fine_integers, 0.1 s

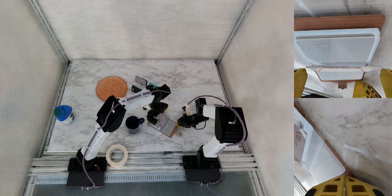R 220 -205 12, 2 64 -77, 2 -77 -64, 0. L 256 -91 46, -16 -25 -96, 81 -59 2, 84. Camera -160 16 970, 51 -3 -86, -2 -100 2
22022,-20529,1242,-24436,-172,-402,0,25643,-9090,4564,26454,13404,-3803,8424

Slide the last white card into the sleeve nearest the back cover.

21620,-20620,850,-24549,-117,-170,0,24796,-9338,5161,26287,13623,-4308,7854
